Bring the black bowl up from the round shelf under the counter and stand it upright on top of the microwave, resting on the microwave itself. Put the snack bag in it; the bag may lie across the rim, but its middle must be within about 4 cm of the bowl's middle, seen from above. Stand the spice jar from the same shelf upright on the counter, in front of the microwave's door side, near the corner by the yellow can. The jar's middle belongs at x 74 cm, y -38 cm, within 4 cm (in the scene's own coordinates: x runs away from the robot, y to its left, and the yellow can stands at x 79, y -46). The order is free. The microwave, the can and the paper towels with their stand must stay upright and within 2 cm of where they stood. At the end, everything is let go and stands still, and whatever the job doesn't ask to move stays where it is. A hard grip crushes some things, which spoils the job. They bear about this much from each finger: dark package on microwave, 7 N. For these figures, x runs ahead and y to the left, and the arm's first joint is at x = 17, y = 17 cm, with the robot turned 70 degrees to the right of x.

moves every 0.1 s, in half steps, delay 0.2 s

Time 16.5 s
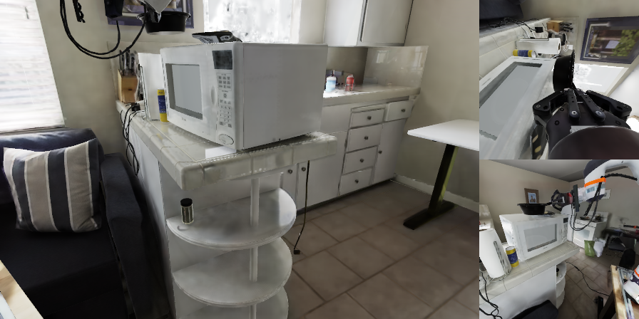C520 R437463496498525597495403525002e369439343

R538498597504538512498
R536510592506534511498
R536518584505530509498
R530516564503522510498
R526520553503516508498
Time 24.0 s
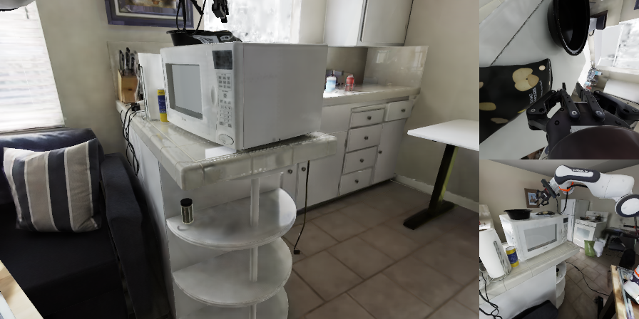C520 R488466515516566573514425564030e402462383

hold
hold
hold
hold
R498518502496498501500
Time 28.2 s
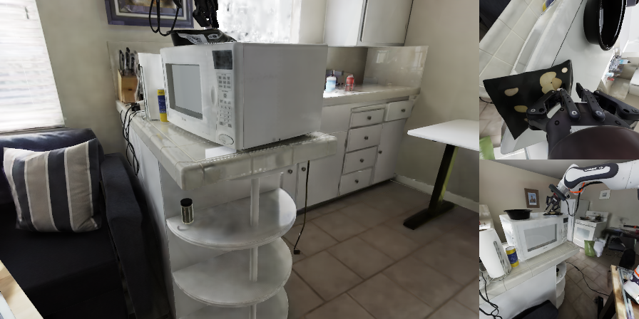C520 R480478491523579557530438573030e388446365

R500510498
R500510500
R500508500
R500508500
R497508494
R494508487
R491508479
R490510473
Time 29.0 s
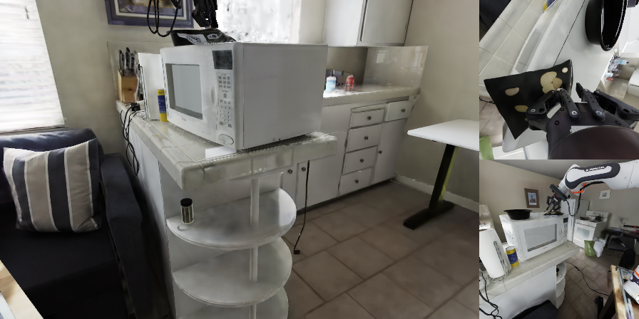C520 R480478490524578558529438573030e387446363

R490510473
R491510477
R491510479
R491510481
R491510481
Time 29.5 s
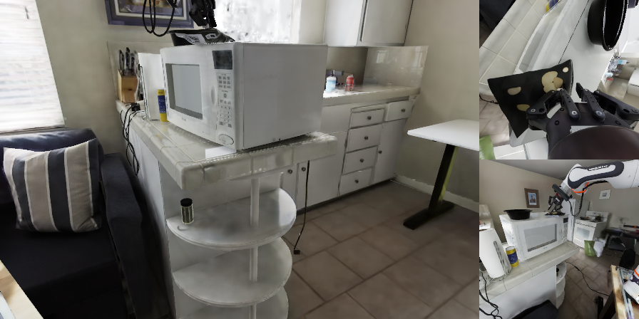C520 R478477486524578558529437573030e385444360

R491512481
R494512487
R495512491
R497514494
R499514496
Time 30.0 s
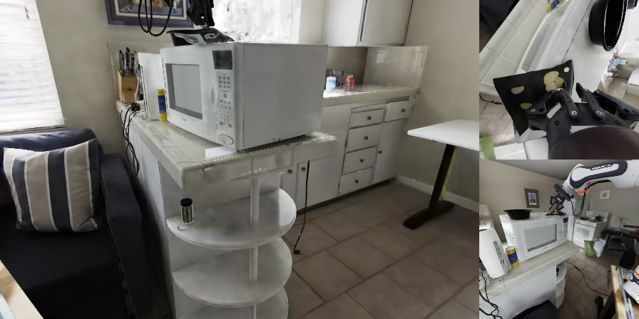C520 R477477484524578558529437572030e384443357

R499514496
R499514496
R499514496
R500514498
R496514486
R493514477
R489514469
R487514464
R487514466
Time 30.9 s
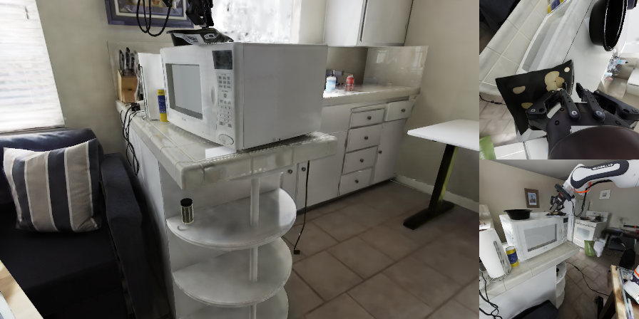C520 R477477483524577559528437572030e383443356

R489516469
R493516479
R498516486
R501492492
R505466495
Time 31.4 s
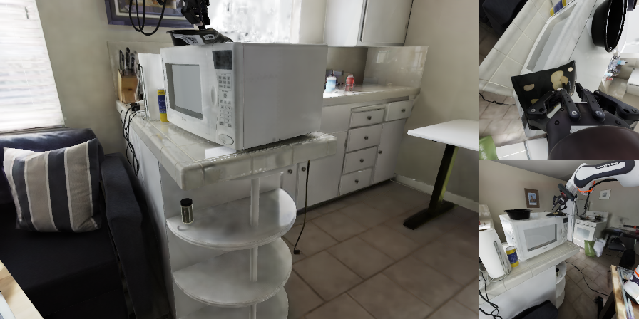C520 R475477478523577559529437572030e381441352

R499452478502490500540
R494436458510480501540
R485438441518468501540
R477448428524460501535
R471458423526454500526
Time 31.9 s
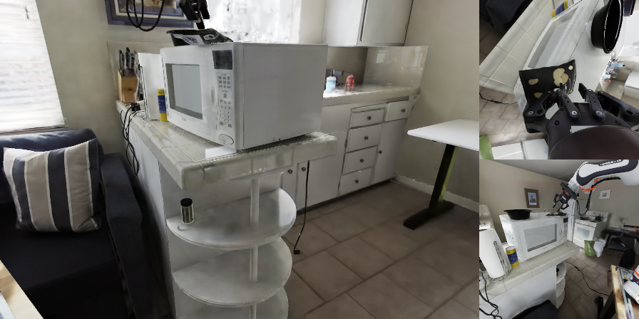C520 R474473474521576561524435572047e379441348

R465464424528452500516
R463466427530452498507
R463464429530452498500
R464472431530452498500
R464478434532452497500
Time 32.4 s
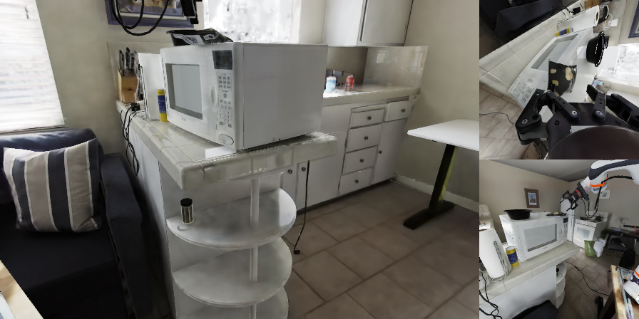C520 R471470459502566575505425565078e376439337

R472488449538474497500
R478496463544496496500
R478504475546510497500
R483508480548520497500
R488510484550526499500
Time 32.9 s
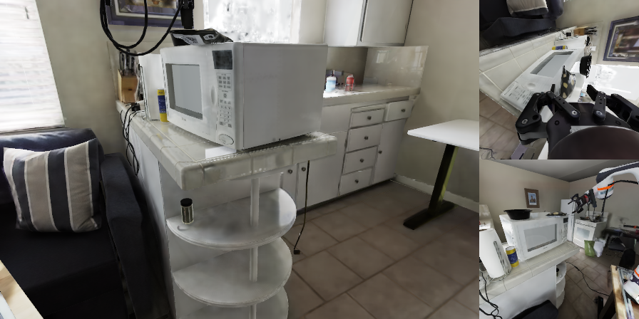C520 R466473446488546588495411546078e373440326

R492512485550528499500
R499510492546526497500
R504506499544526498500
R518498524534526495500
R529492544527528494500
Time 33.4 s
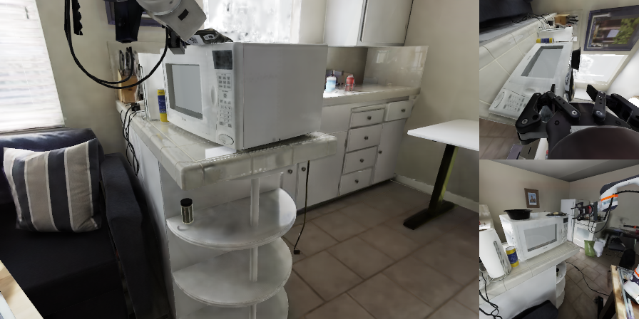C520 R464482444500521598501402521078e369442316

R537478563519528493500
R545470572513526492500
R547464574509522493500
R549458570507520493500
R550454566507518493500
